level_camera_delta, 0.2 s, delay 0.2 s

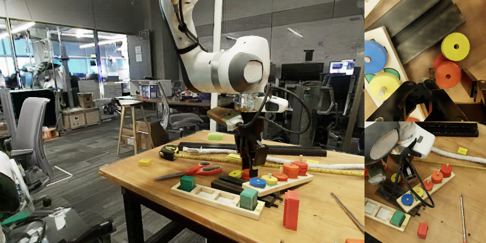R 177 272 589, 1 100 0, -23 1 97, 35. Camera 298, -1 22 98, 100 3 0

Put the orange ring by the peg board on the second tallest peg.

R499500499500500500465
